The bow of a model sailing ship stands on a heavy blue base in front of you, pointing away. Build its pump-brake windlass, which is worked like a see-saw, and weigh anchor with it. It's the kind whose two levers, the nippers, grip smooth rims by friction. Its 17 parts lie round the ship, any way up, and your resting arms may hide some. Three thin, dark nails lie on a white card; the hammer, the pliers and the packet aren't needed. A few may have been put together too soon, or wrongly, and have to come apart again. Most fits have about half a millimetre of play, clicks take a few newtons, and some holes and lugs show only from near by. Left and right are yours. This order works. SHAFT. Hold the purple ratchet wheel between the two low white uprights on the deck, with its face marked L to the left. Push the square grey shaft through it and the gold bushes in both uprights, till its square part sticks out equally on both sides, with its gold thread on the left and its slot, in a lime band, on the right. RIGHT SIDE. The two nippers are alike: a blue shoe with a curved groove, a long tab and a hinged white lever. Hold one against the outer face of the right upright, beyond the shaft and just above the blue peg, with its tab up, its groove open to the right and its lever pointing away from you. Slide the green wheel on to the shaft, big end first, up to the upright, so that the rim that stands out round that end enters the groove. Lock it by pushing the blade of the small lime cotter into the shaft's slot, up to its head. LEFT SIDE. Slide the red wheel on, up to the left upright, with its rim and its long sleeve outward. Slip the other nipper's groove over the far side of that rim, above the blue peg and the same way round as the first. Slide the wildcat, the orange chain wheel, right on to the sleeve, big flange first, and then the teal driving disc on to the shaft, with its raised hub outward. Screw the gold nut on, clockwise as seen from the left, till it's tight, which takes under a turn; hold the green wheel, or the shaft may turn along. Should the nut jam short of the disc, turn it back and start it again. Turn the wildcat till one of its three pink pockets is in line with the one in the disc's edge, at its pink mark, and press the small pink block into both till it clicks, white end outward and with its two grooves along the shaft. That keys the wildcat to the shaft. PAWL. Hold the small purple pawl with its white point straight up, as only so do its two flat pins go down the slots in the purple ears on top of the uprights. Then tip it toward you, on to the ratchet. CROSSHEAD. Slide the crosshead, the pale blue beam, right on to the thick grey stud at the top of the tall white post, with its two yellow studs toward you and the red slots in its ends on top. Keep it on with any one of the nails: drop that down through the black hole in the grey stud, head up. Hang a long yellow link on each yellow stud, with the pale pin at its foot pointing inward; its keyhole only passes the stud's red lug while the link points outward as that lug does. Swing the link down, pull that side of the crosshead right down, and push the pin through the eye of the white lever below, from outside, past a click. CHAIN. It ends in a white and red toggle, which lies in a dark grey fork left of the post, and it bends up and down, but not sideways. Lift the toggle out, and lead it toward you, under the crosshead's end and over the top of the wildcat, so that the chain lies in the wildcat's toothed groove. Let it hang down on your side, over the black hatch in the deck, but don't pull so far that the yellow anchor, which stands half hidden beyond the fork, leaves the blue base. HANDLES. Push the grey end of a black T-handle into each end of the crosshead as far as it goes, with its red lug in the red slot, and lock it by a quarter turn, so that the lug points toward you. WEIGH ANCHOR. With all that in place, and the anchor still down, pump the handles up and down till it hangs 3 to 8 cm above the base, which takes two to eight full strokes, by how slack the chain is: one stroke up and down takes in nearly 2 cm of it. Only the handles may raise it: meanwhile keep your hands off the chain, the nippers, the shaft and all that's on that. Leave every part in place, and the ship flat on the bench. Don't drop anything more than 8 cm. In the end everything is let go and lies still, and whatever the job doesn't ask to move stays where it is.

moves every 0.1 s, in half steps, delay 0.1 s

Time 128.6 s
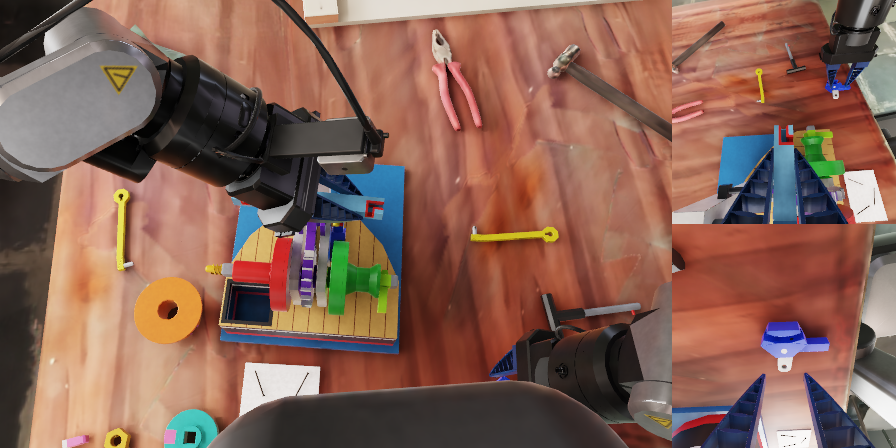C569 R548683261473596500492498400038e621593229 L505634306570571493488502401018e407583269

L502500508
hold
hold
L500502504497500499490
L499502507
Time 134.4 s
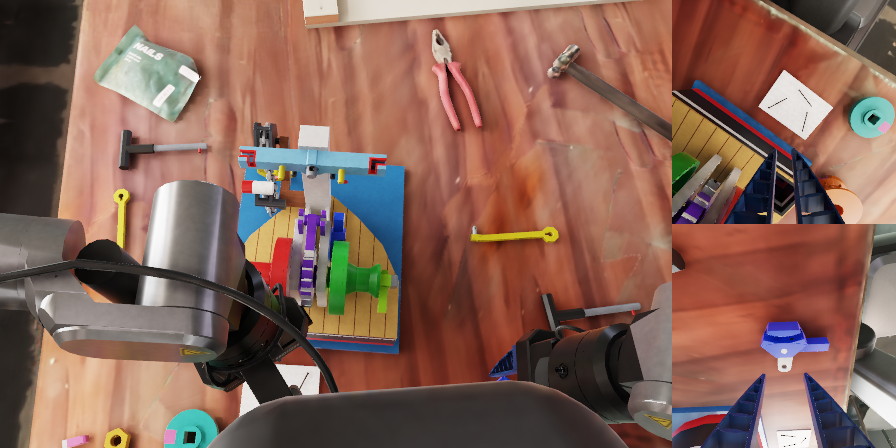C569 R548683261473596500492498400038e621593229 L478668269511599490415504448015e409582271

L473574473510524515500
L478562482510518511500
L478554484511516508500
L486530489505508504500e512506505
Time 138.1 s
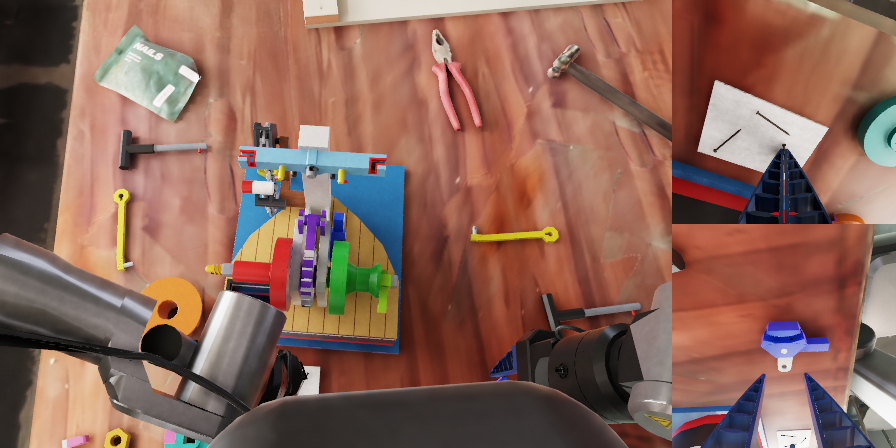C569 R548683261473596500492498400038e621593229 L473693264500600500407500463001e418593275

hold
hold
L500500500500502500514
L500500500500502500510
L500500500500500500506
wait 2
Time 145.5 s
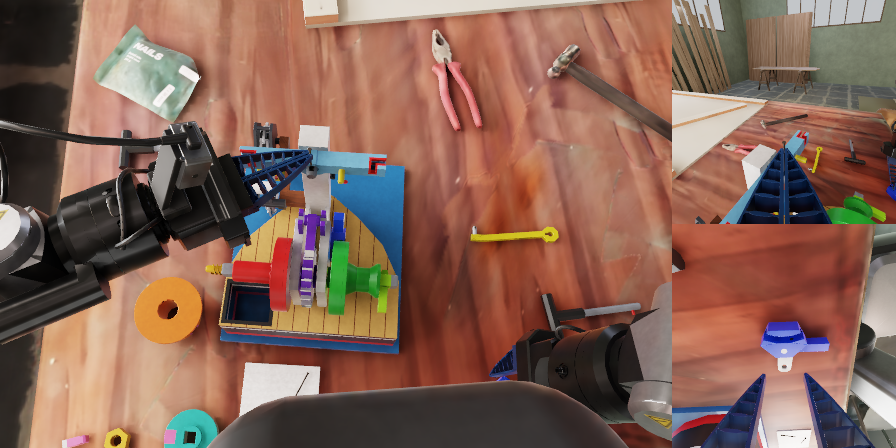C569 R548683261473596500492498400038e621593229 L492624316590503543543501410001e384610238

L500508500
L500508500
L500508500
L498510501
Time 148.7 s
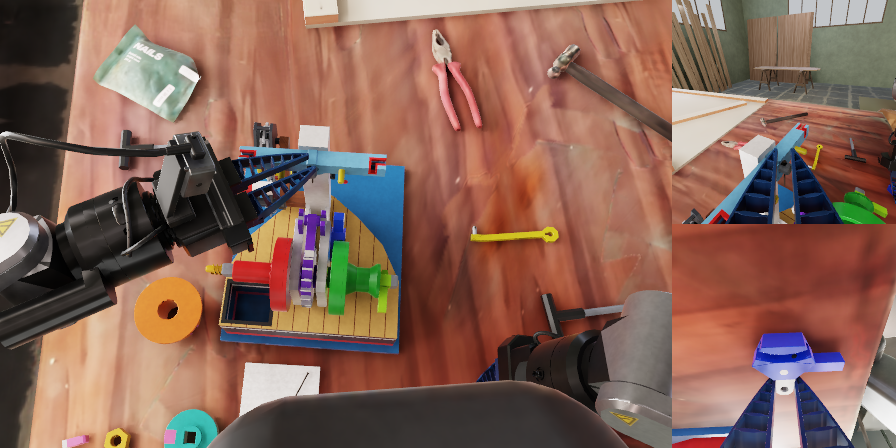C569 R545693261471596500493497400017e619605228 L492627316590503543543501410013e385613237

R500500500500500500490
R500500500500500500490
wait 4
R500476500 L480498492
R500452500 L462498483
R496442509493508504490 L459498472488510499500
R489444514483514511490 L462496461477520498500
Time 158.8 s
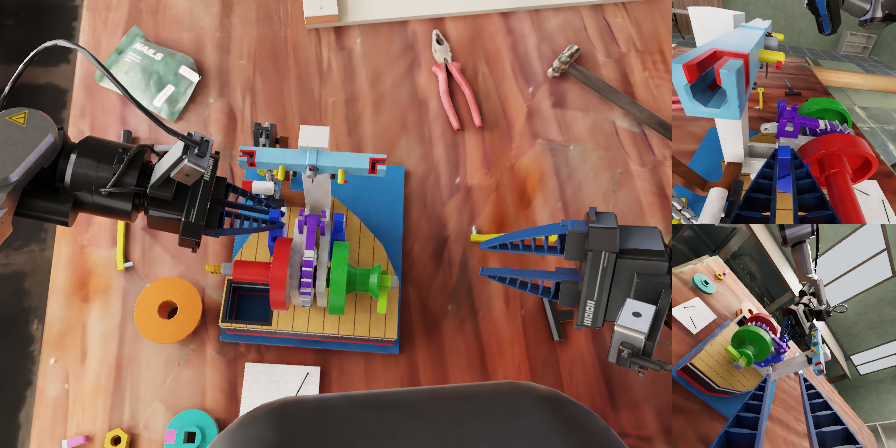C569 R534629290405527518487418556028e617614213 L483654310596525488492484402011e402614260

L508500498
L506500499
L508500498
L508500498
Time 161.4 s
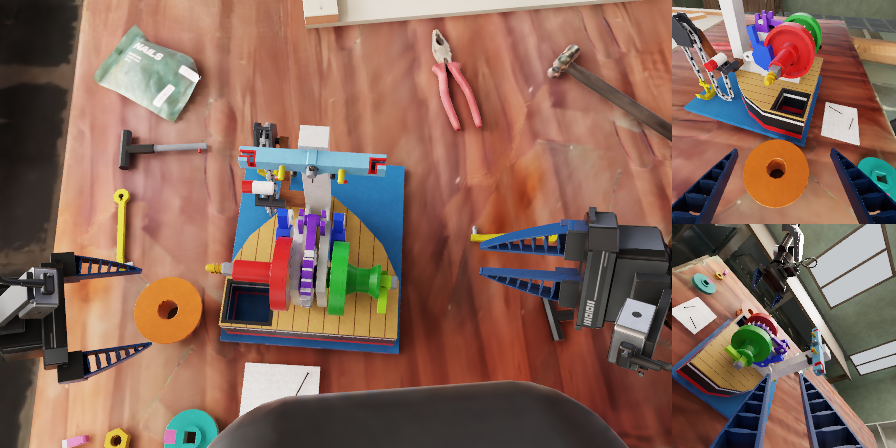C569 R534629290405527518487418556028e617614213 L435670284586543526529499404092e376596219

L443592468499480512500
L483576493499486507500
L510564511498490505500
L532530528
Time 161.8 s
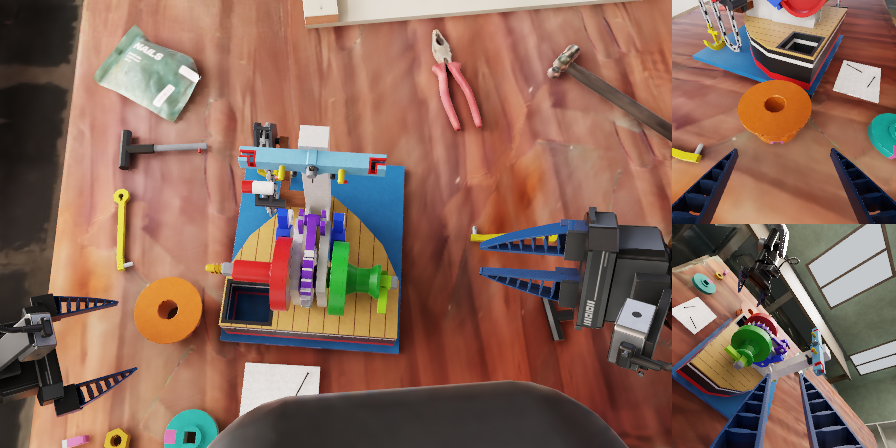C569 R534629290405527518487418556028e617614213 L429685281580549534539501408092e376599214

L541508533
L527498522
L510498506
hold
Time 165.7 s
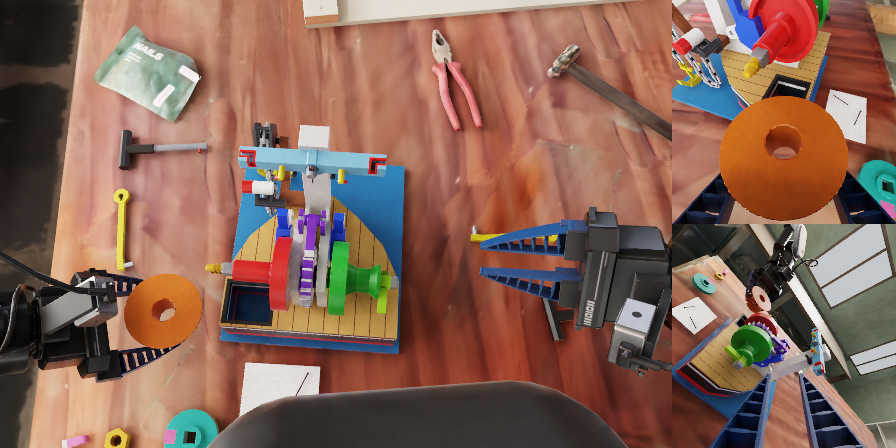C569 R534629290405528517486418555035e617614213 L448669283579558520525498403070e376588222

R469496496532480493540 L575398493496530518490
R462494495538476492540 L577408501496528518490
R454492494548472489527 L578420508499526516490e515518564
R450492494554468488511 L577430510501522515490e524526578
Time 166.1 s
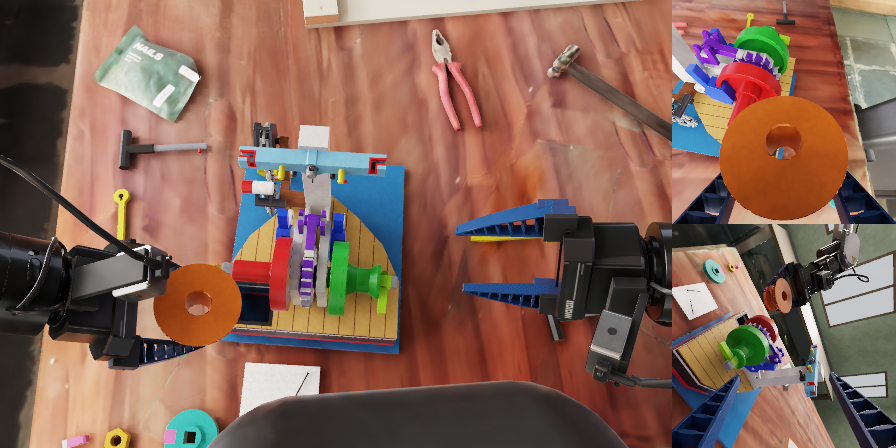C569 R528629289405530511475408530094e616617219 L462651281573569500507493401070e378582230

R443490493558466486500 L573446512500520513490
R440490492562464484500 L567458513500520513490
R440490492564462485500e476520568 L556472514498516514490
R438490493563462486500e474516572 L549478513500512513490
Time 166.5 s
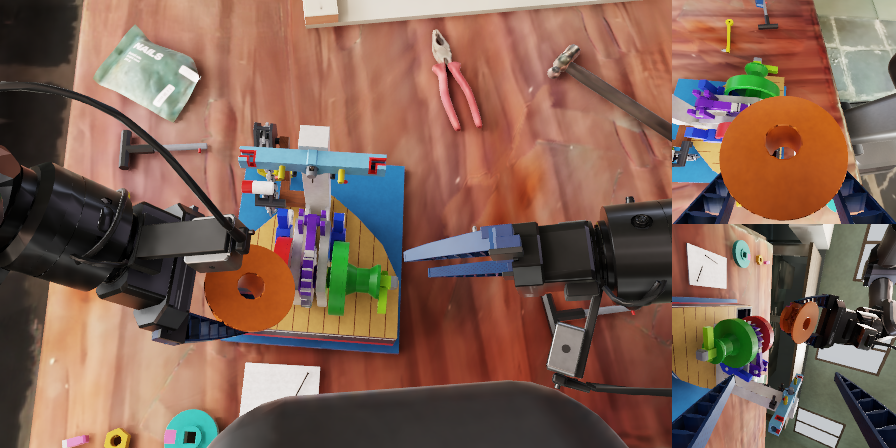C569 R517628288407537502463409481100e613619230 L476641283564576489495491401070e385586246

R438488493563462486500 L529488508501508506490
R439490491564462485500 L511494504
R440490492563462486500
R442490491560464485500
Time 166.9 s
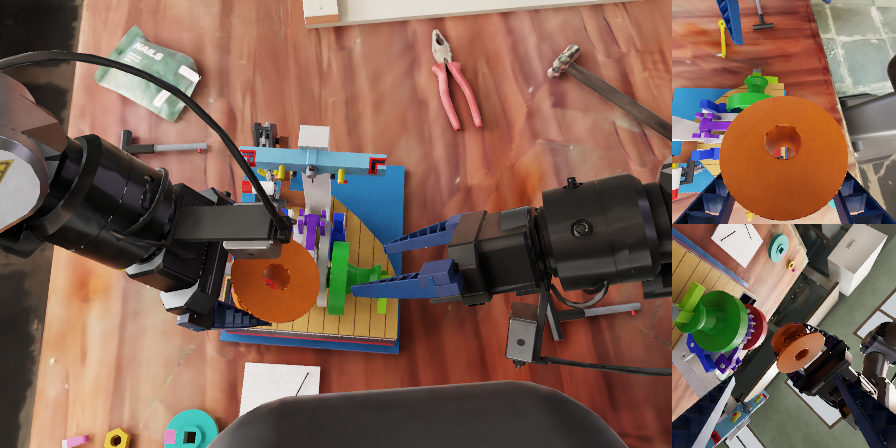C569 R505627287412547497466433433100e608621244 L481639285560579487491490401070e390586254

R447490493556468487500
R452492493550470488500
R459494494542474490500e481472550
R463494494538476492500e483470542
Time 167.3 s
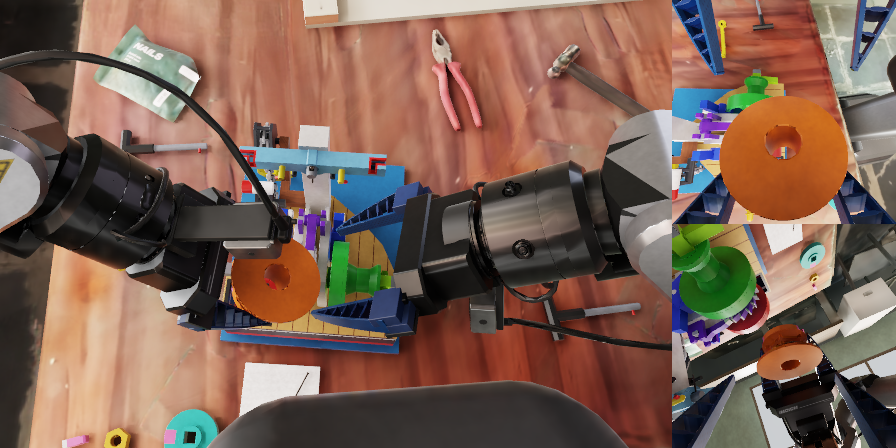C569 R494626285417556498480467408100e602619256 L481639285560579487491490401070e390586254

R471496497533482490500
R474496497528484493500
R486496498516490496500
R496498497
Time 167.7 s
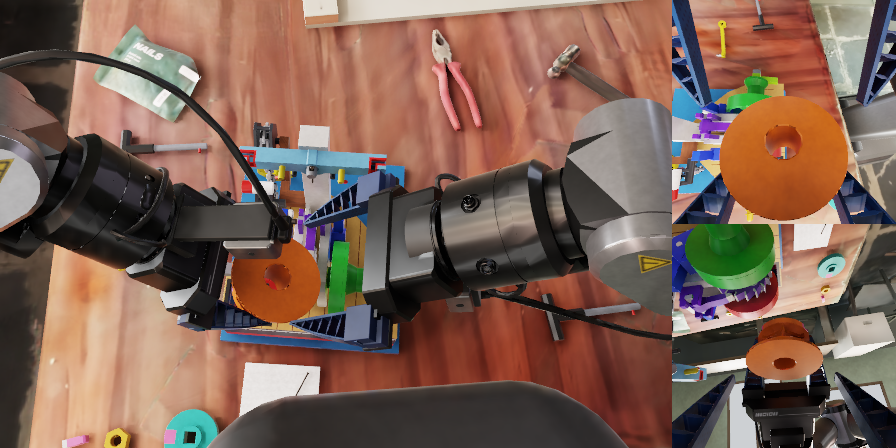C569 R489625285420560501491489401100e599615262 L481639285560579487491490401070e390586254

hold
hold
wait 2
R493510504
R482520505499500498500
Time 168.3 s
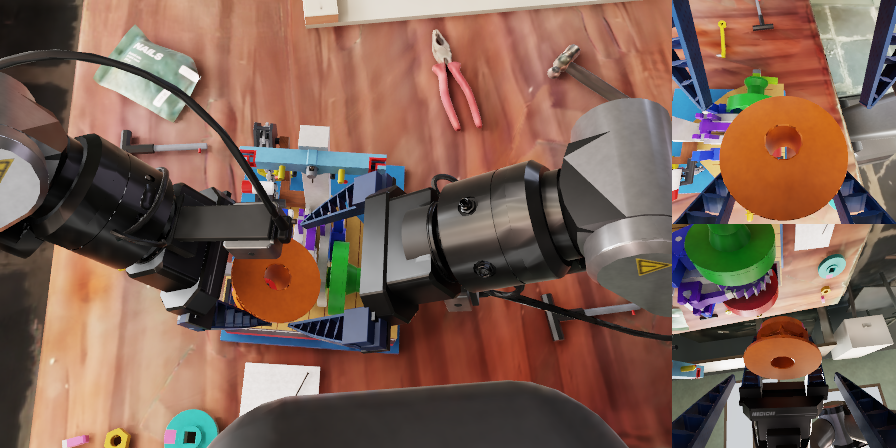C569 R488625285421561501491490401100e598615263 L481639285560579487491490401070e390586254

R485512501
R486508498
R482510500e496494509
R486508498e497490508
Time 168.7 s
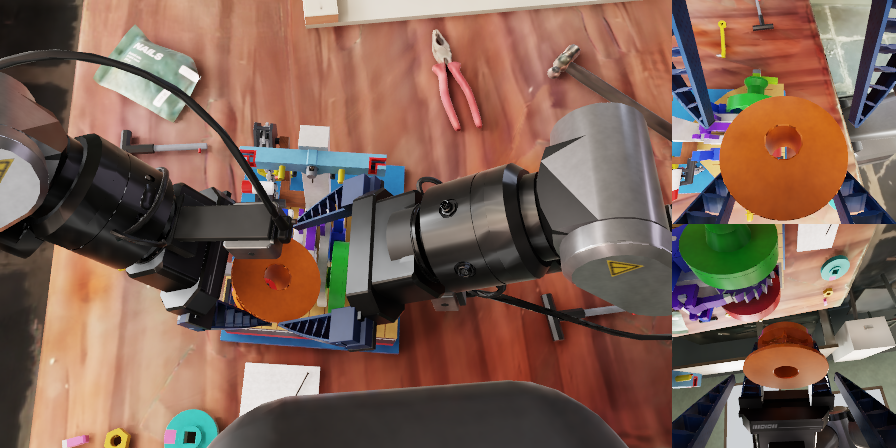C569 R485628285421561501491490401100e596616264 L481639285560579487491490401070e390586254

R492508502
R490508503
R488506499
R488506499
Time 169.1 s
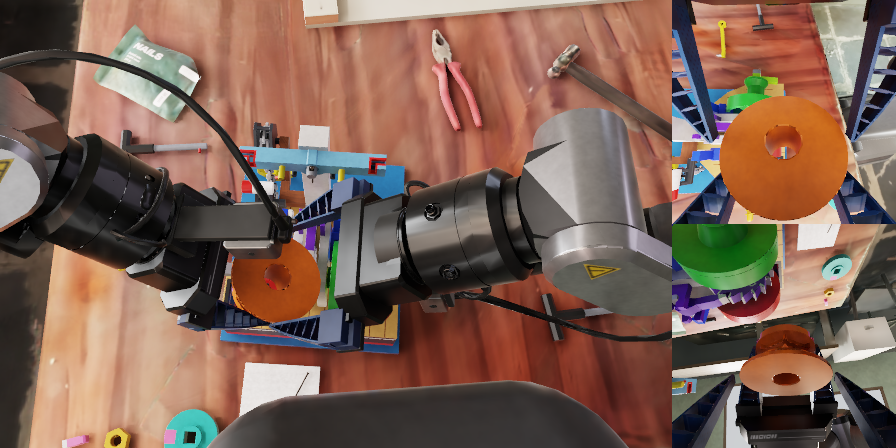C569 R483630285421562501491490401100e595615265 L481639285560579487491490401070e390586254

R488506499
R488506499
R491504500
R496502500
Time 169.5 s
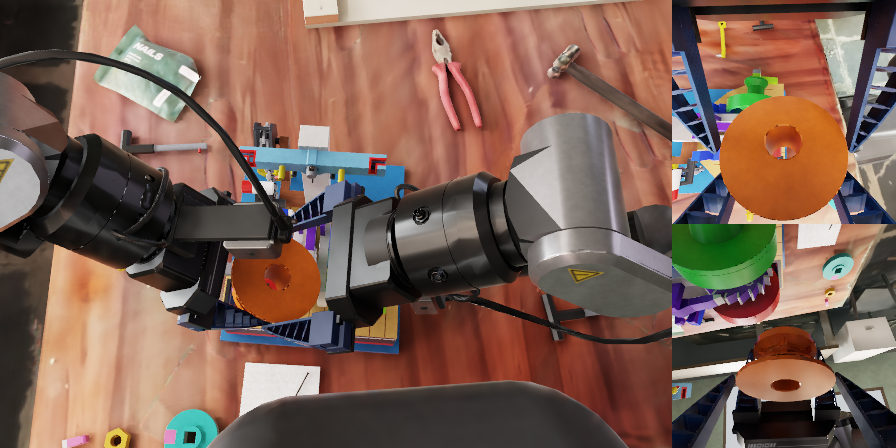C569 R482631285421562501491490401100e594616266 L481639285560579487491490401070e390586254

hold
R498500501498500501475
R498500501498500501475
R498500501500500500484
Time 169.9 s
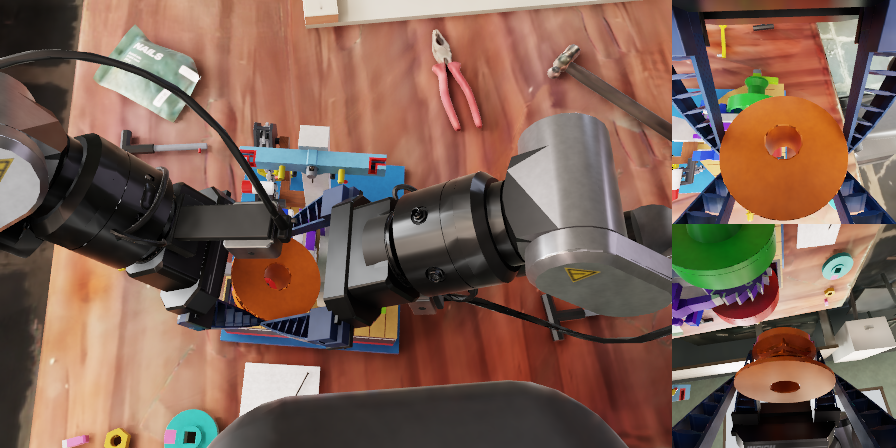C569 R481631285421561500491489401092e594616266 L481639285560579487491490401070e390586254

R500498500500500500484
R500498500500500500484
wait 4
L499500498500500500519
L499500498500500500519
L498500501500498500514
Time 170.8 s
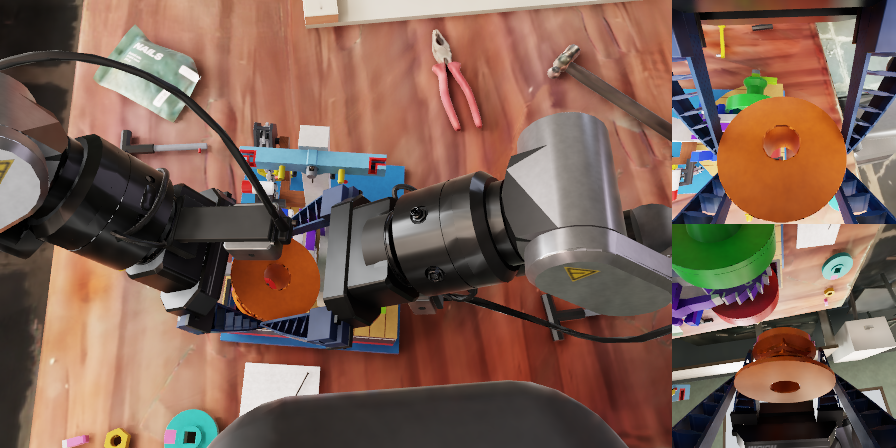C569 R481631285421562500491489401092e594616266 L481639284560579486490490401081e390586254

L499502503
hold
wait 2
R498498501497502504490 L496496502495500496500
R499494503494502505490 L494492501492500488500
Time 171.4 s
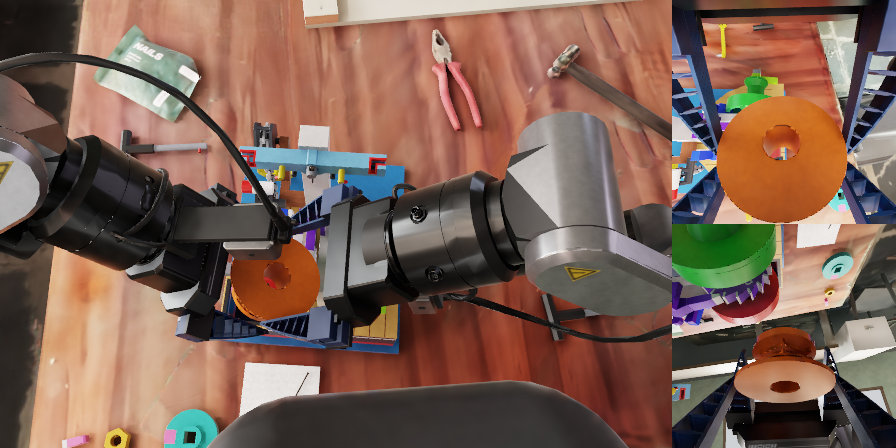C569 R481631285421561500491489401092e594616266 L481639284561578486491490401088e390586254

R499490503491504509490 L491488505489500483500
R496484506490506512490 L488486504487498480500
R496482505489506514490 L487484505486496476500
R494480505488506515490 L484482504482496473500
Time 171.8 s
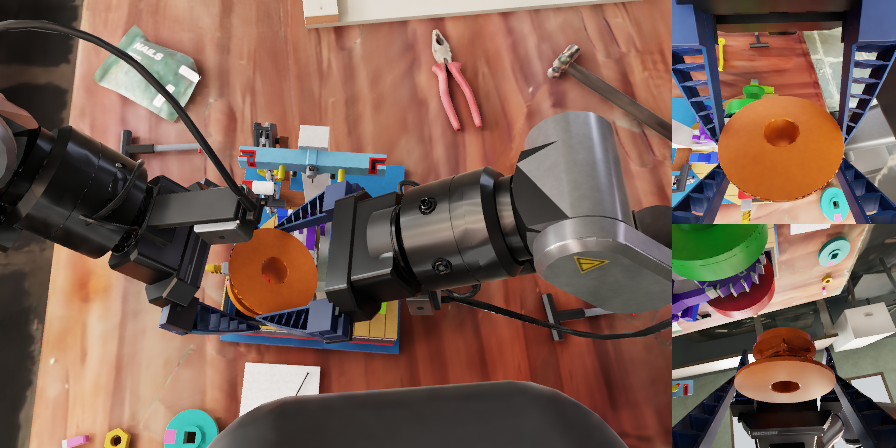C569 R481628286417556499489483402092e595618264 L480636285570568480489483402088e388590251

R495480507486506516490 L482480505481494471500
R495478507485508519490 L483478506480494470500
R495478507485508519490 L480476505477492469500
R494478505483508520490 L481474507477490469500
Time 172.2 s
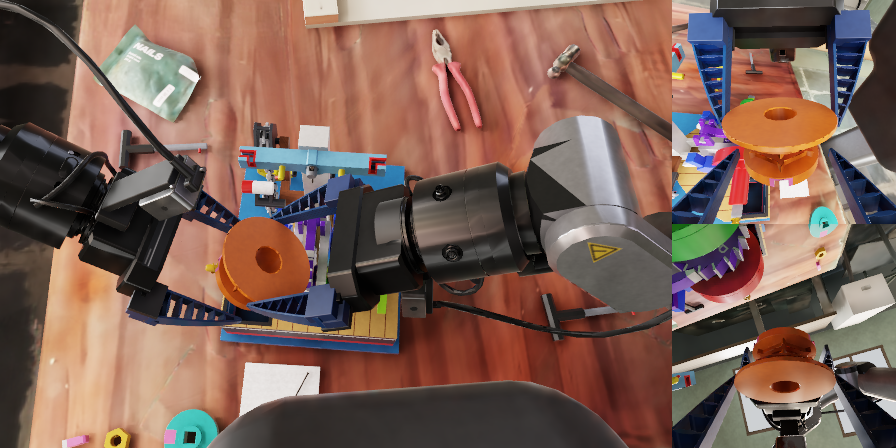C569 R479624287411545498488472405092e595622261 L476631285584548475487472405088e386595248

R495476507485508519490 L481474507478488471500
R495478507485508519490 L483474506478488471500
R495478507485508519490 L482476505479488472500
R496482505486506516490 L483478506483486475500e489508479
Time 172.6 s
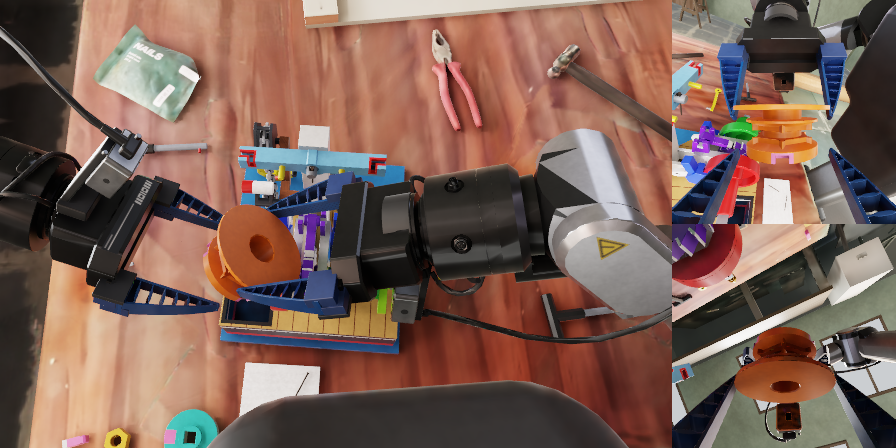C569 R478619289405532499487460409092e595626258 L473625286594525476487460409088e385600244

R496484505488506515490 L485478505485486479500e490502480
R496484505489506514490 L485484505485488483500
R497486504490504512490 L487486505488490486500
R496488502493504508490 L489486505491490487500
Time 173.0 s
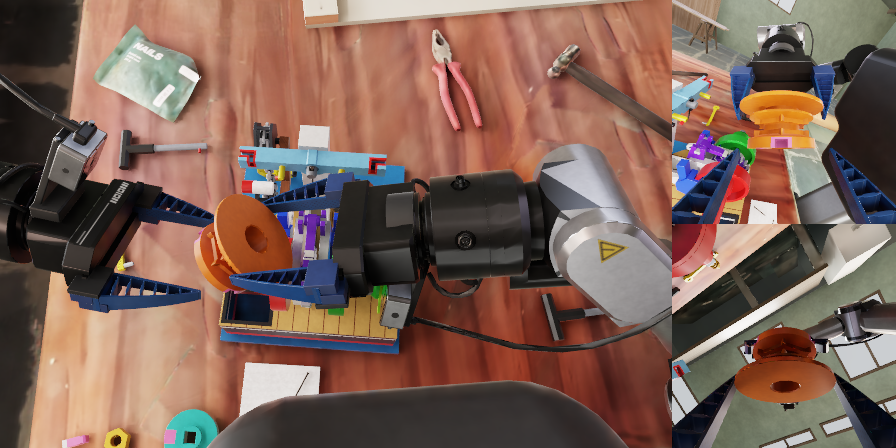C569 R477615289402522501488451413092e594630255 L469620288598506483489451413088e383602240

R499494503496502505490 L495492503495494494500
hold
hold
hold
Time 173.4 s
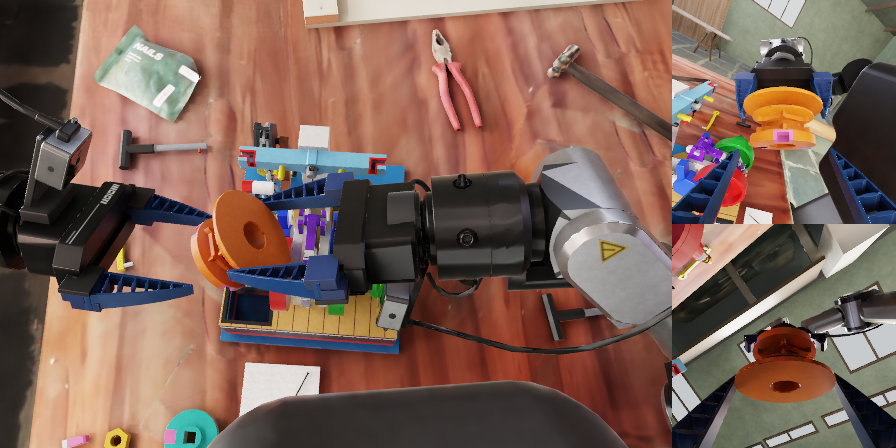C569 R477614290402520501489450414092e594631254 L469620288599503486489449414088e382602239

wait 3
L507500501503502501500
L514498502505504504500
L518500500
L517500498
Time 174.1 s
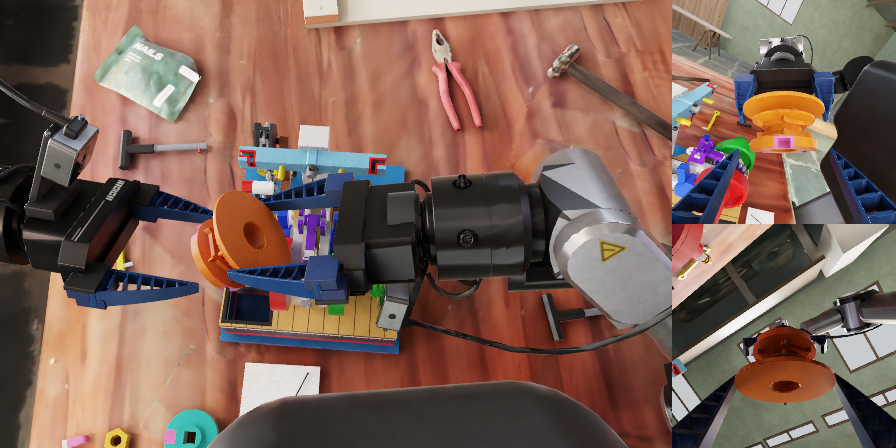C569 R477614290402520501489449415092e594631254 L470619288599505485489451414088e383602240

L513504495
L508502498
L508504498
L510504497
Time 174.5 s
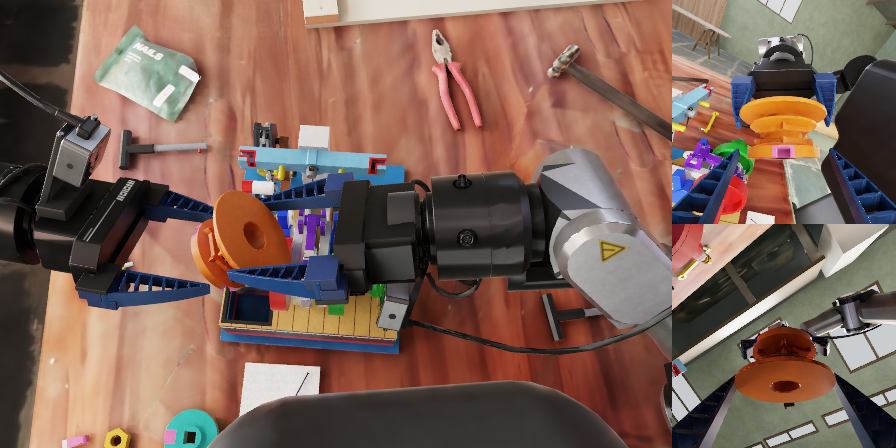C569 R477614290402520501489449415092e594631254 L473619288599505485489451414088e383602240

L512502496
L510502497
L505502497
hold
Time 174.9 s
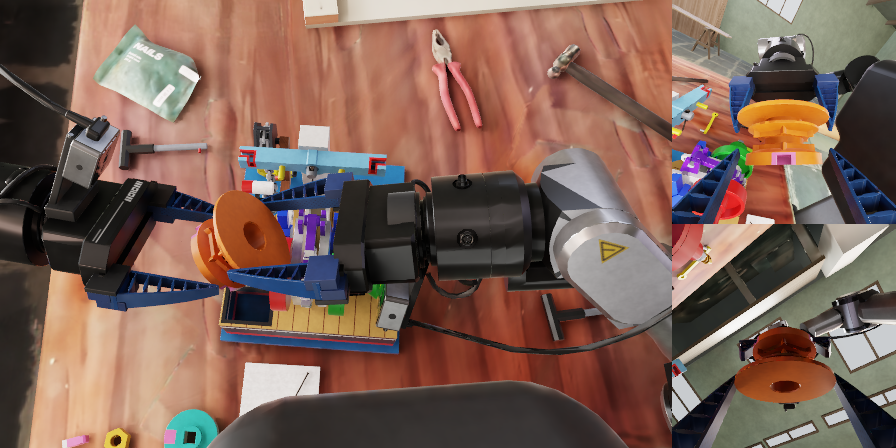C569 R477614290402520501489449415092e594631254 L474619288599505485489451414088e383603240

L500504500500500500467
L500504500500500500467
L500502500500500500480
L499502498500500500486
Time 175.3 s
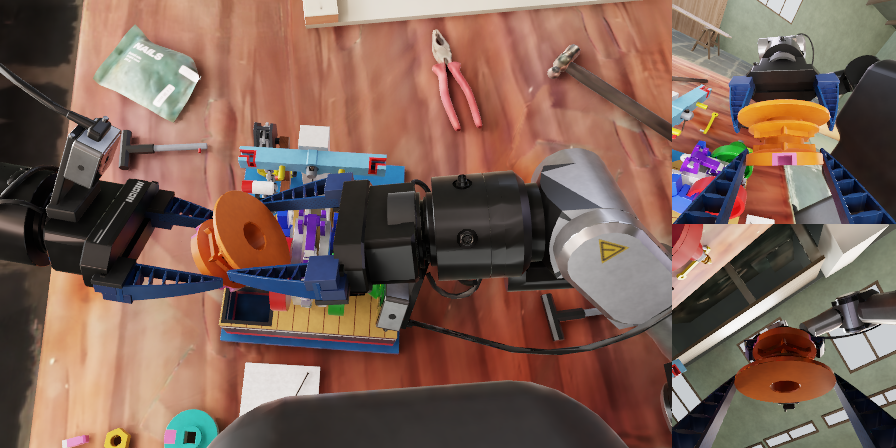C569 R477614290402520501489449415092e594631254 L475619288599505485489451414070e383603240

L500502500500500500486
L500502500500500500486
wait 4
R500500500500500500514
R500500500500500500510
R500500500500500500508
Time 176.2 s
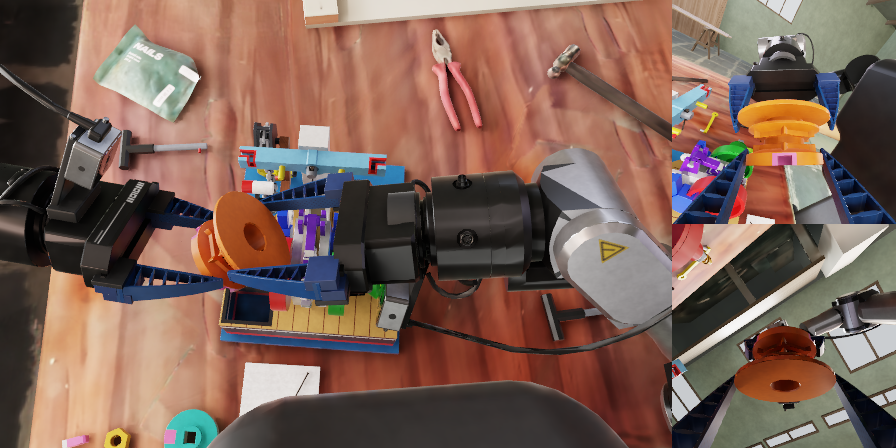C569 R477614290402520501489449415096e594631254 L475620287599506484489451414070e383603240

L500496500
L500496500
L500496500
hold
R502478513
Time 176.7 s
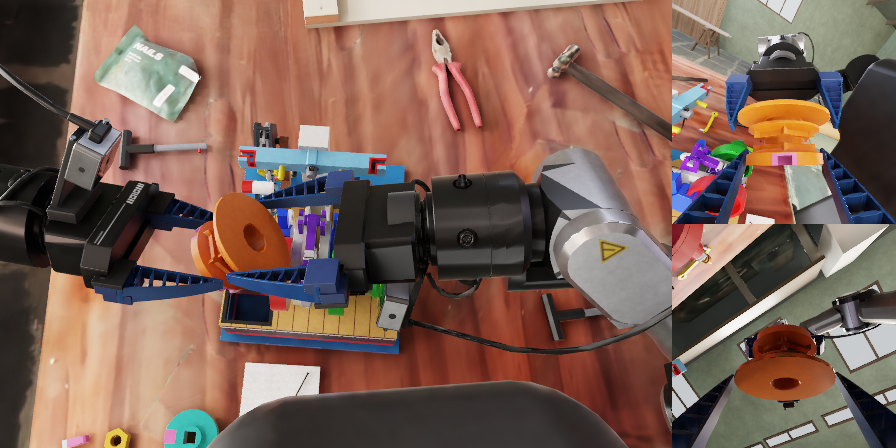C569 R477614290402520501489449415100e594630254 L474620287599505484489451414070e383603240

R506458524
R525464523485508501500
R543482514464514500500
R551518499447516502500
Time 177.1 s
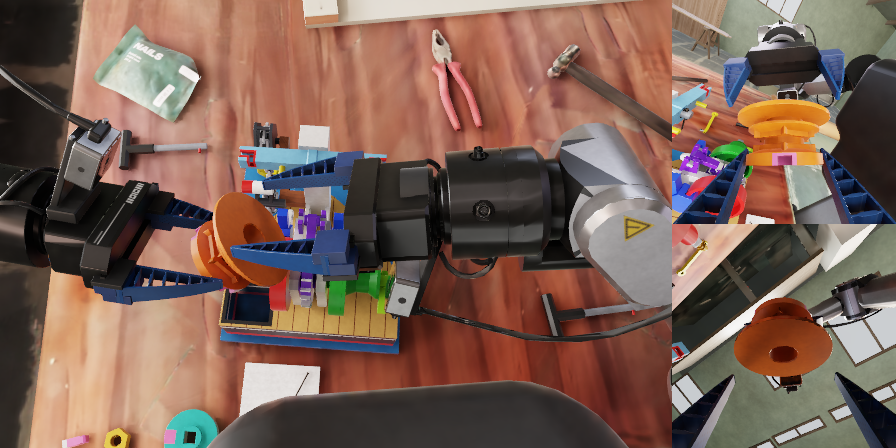C569 R480608293402519503486441420100e595628255 L474620287599505484489451414070e383603240

R554544486437518503500
R548566476426520504500
R544574471422520506500e525524409
R542582468420518507500e518526403
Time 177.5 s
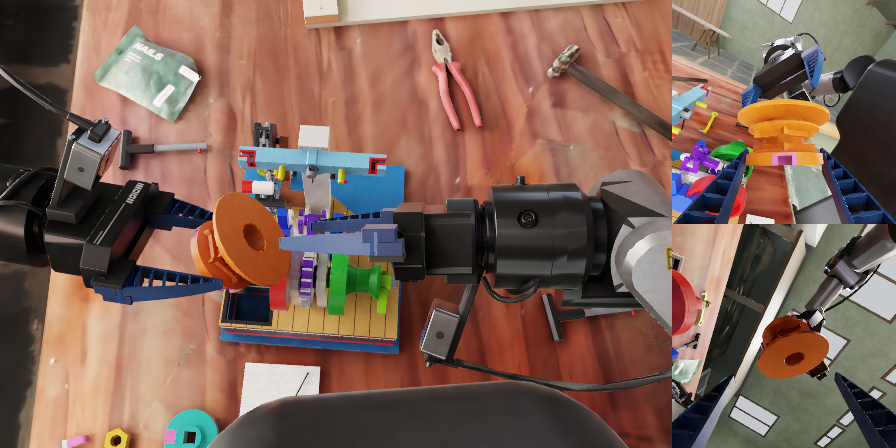C569 R490616290402518506481411460100e603628242 L474620287599505484489451414070e383603240

R541582466421518509500
R542584468424522509500
R545586468424522509500
R540592482430524508500
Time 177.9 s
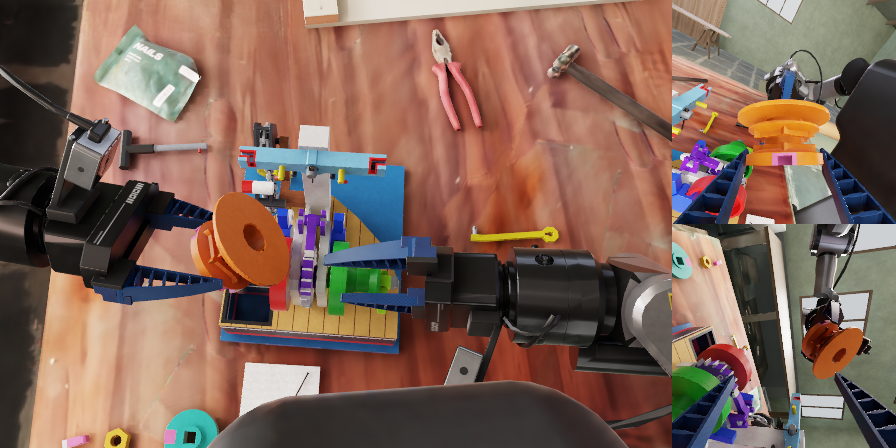C569 R498633284402516510486402516100e606631224 L474620287599505485489451414070e383603240

R537598502437526509500
R524590517449524510500e475526455 L488514504509498509490
R518582531459524507500e469532471 L476528506516498519490
R512562537471520506500 L461540507523498527490
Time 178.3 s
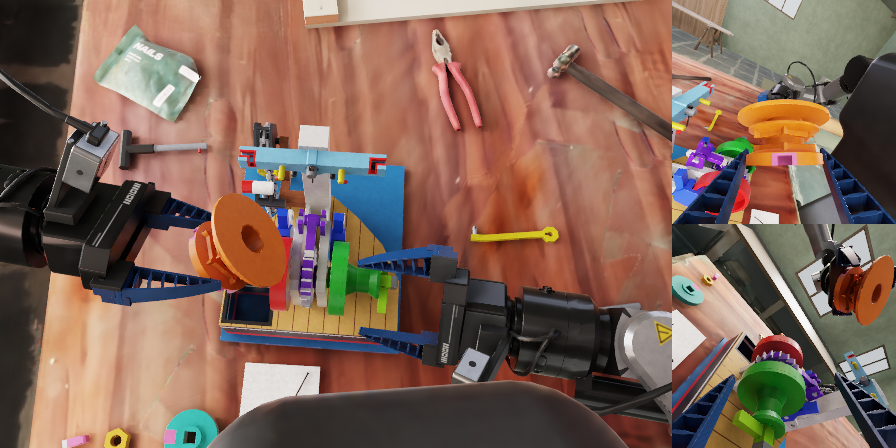C569 R505653286404516522500419559100e604634212 L472623288598513486493455411070e382600239

R511548539480516505500 L453546508529500530490
R506524524490508503500 L437558514535502538490
R502506508 L428568517540504543490
L420572518539508541490
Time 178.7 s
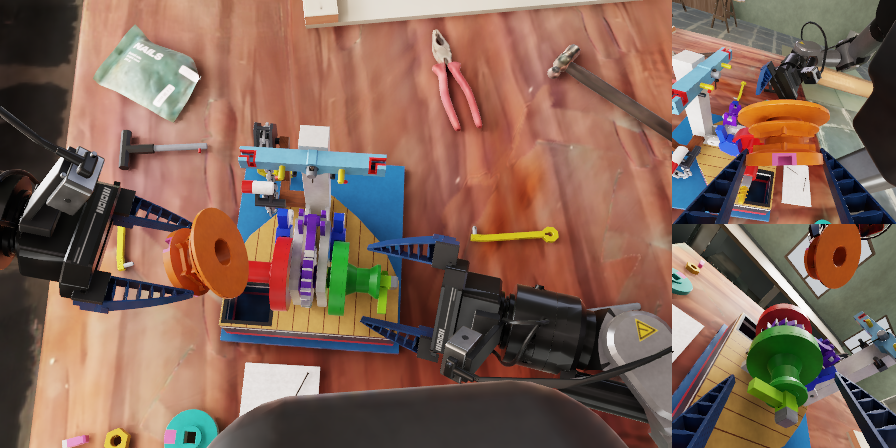C569 R507659291405516528506425565100e601637211 L462633290592537491500475403070e380595237

L416574520536512540490
L433578523529510535490
L453580522521508528490
L475576522515508521490
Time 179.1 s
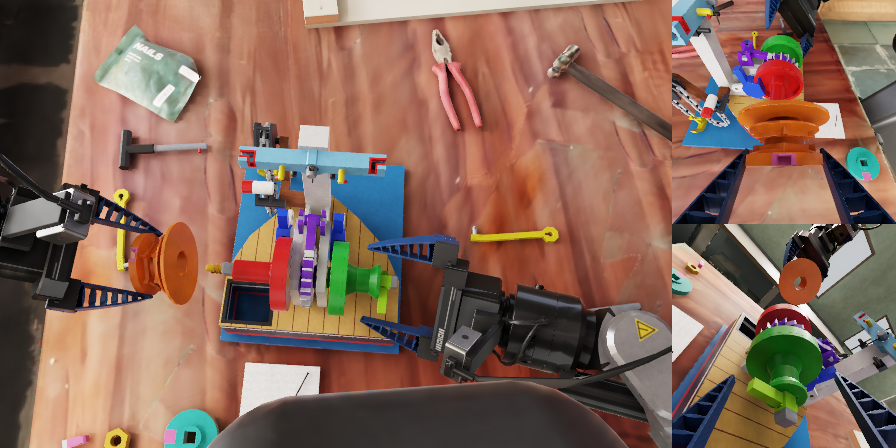C569 R507659291405516528506425565100e601637211 L445651295577564497496501400070e380592236

L489568522515508517490
L514544513510506511490
L530526505505502504490
L536510500
